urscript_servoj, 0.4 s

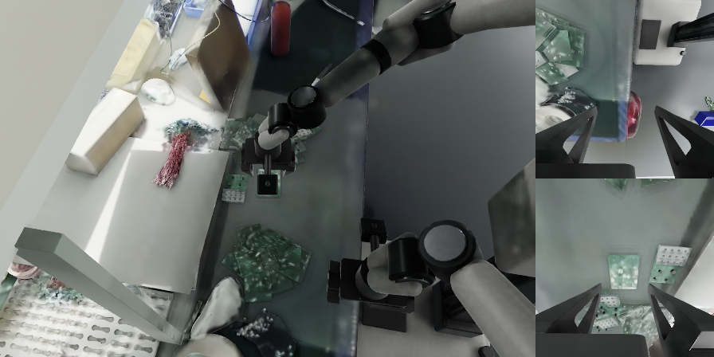R joints -49 22 -61 -77 -24 33 -72, 514 -84 56, -1 1 -100, 99 16 -1, 73. L joints -54 74 -75 -141 -6 59 -57, 295 192 140, -3 2 -100, -100 -4 3, 89. Camera 435 379 821, 9 -50 -86, -98 -18 0
servoj([-0.8639, 0.3792, -1.0671, -1.3374, -0.4152, 0.5741, -1.2546]) # right
rq_move(48) # right
servoj([-0.9345, 1.2858, -1.3097, -2.4584, -0.1004, 1.0273, -1.0018]) # left
rq_move(2) # left

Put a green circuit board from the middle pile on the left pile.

servoj([-0.8631, 0.3769, -1.0662, -1.3288, -0.4204, 0.5728, -1.2530]) # right
rq_move(46) # right
servoj([-0.9373, 1.2794, -1.3055, -2.4536, -0.0998, 1.0285, -1.0083]) # left
rq_move(3) # left
